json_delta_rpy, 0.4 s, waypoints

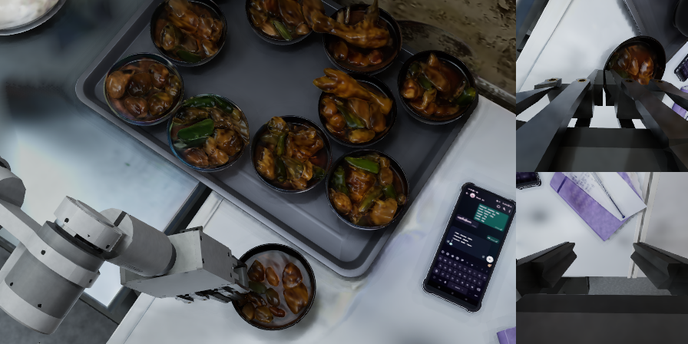R 406 -474 178, 3 1 -100, 0 -100 -1, 74. L 391 -21 57, 20 -25 -95, 61 -73 32, 3. Camera 236 -162 1043, 29 19 -94, 55 -84 0

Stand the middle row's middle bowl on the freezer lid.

{"right": {"position": {"x": -0.2, "y": 0.0, "z": -0.3}, "rotation": {"roll": -0.1, "pitch": 0.0, "yaw": 0.0}}, "left": {"position": {"x": -1.5, "y": 0.8, "z": -5.2}, "rotation": {"roll": -0.7, "pitch": -0.7, "yaw": 0.0}, "grip": 0.00}}
